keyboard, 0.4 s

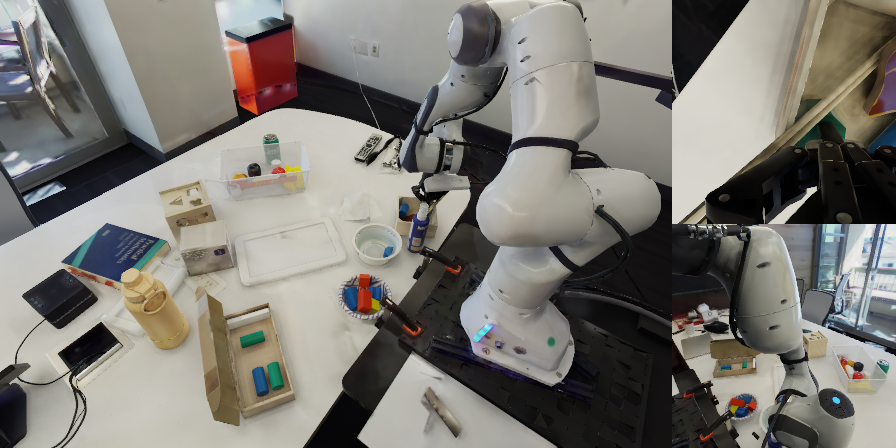R 312 848 913, -1 100 -1, -99 -1 -11, 0. Camera 904, 0 72 70, 100 0 0

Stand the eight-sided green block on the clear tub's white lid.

> a12 r1
